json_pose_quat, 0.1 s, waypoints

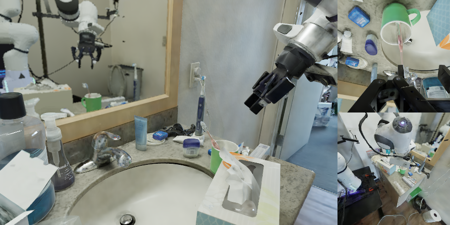R 494 -110 218, 40 41 -82, -67 74 4, 54. Camera 242 426 386, 68 -65 -33, -68 -73 4
{"arm": {"position": [0.494, -0.110, 0.218], "rotation": [0.269, -0.338, 0.893, 0.126], "gripper": 0.054}}

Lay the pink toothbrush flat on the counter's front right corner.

{"arm": {"position": [0.516, -0.124, 0.205], "rotation": [0.282, -0.370, 0.876, 0.128]}}
